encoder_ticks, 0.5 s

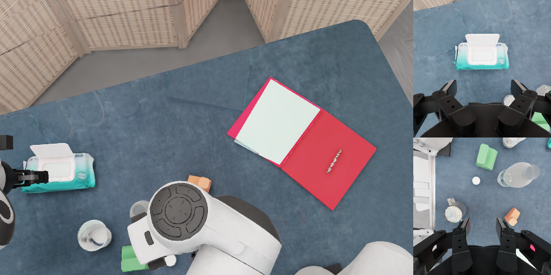R joints 46 -36 6 -155 4 119 -96, 214 21 273, 0 1 -100, 99 17 0, 42. L joints 12 -24 3 -155 -6 142 -15, 413 350 238, 21 -3 -98, -17 -98 0, 85. Camera 154 0 1050, 30 -7 -95, -24 -97 0
2571,1636,2111,285,2097,3401,951,42,2188,1779,2081,282,1978,3667,1873,85

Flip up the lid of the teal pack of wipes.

done
